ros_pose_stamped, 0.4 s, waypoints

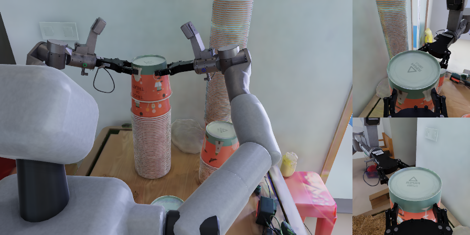R 625 -127 485, 37 88 -29, 92 -38 -1, 70. L 626 -20 487, 36 -89 -29, -92 -38 1, 70. Camera -281 -222 810, 86 4 -50, 5 -100 1
right_pose: {position: {x: 0.6246, y: -0.1267, z: 0.4852}, orientation: {x: -0.670, y: -0.444, z: -0.494, w: 0.332}}
right_gripper: {position: 0.0702}
left_pose: {position: {x: 0.6261, y: -0.0204, z: 0.4871}, orientation: {x: 0.669, y: -0.444, z: 0.494, w: 0.334}}
left_gripper: {position: 0.0702}

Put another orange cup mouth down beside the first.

right_pose: {position: {x: 0.6152, y: -0.1284, z: 0.5629}, orientation: {x: -0.665, y: -0.448, z: -0.495, w: 0.334}}
left_pose: {position: {x: 0.6158, y: -0.0297, z: 0.5646}, orientation: {x: 0.665, y: -0.447, z: 0.494, w: 0.337}}
